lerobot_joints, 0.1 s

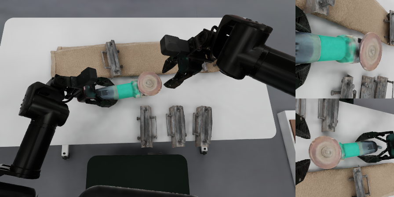R joints -90 -48 98 -103 -39 39 50, 461 -101 152, -3 43 -90, 100 5 -1, 44. L joints -13 23 -17 -94 -18 22 -72, 446 92 22, 15 -71 -69, -98 -20 0, 59. Camera 152 -2 858, 31 -5 -95, -1 -100 4
{"right_j1.pos": -90.3, "right_j2.pos": -48.0, "right_j3.pos": 97.6, "right_j4.pos": -103.0, "right_j5.pos": -39.4, "right_j6.pos": 38.8, "right_j7.pos": 50.0, "right_grip.pos": 47, "left_j1.pos": -12.9, "left_j2.pos": 22.6, "left_j3.pos": -16.8, "left_j4.pos": -94.0, "left_j5.pos": -17.9, "left_j6.pos": 22.2, "left_j7.pos": -72.1, "left_grip.pos": 62}

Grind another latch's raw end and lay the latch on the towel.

{"right_j1.pos": -90.5, "right_j2.pos": -52.0, "right_j3.pos": 98.7, "right_j4.pos": -106.0, "right_j5.pos": -29.2, "right_j6.pos": 31.3, "right_j7.pos": 57.1, "right_grip.pos": 47, "left_j1.pos": -12.9, "left_j2.pos": 22.6, "left_j3.pos": -16.8, "left_j4.pos": -94.0, "left_j5.pos": -17.9, "left_j6.pos": 22.2, "left_j7.pos": -72.1, "left_grip.pos": 19}
